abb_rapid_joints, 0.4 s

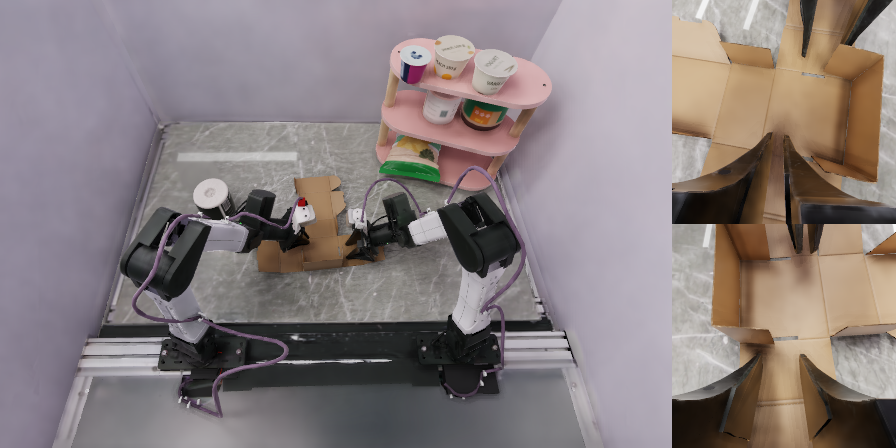R joints 23 109 42 14 -57 -49, 277 -51 21, -2 90 -44, 100 3 2, 41. L joints -25 99 39 16 40 33, 299 65 46, 22 -82 -52, -97 -26 -1, 13. Camera -187 17 949, 51 -3 -86, -2 -100 3
T_ROB_R: MoveAbsJ [22.9,108.9,42.1,13.7,-56.5,-48.8], vmax, fine, tool0;
T_ROB_R: g_MoveTo 41.0;
T_ROB_L: MoveAbsJ [-25.3,99.1,39.1,16.3,40.5,32.7], vmax, fine, tool0;
T_ROB_L: g_MoveTo 13.0;

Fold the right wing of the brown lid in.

T_ROB_R: MoveAbsJ [23.1,109.1,41.9,12.2,-54.7,-48.5], vmax, fine, tool0;
T_ROB_R: g_MoveTo 40.4;
T_ROB_L: MoveAbsJ [-25.4,103.7,36.4,22.8,43.8,32.9], vmax, fine, tool0;
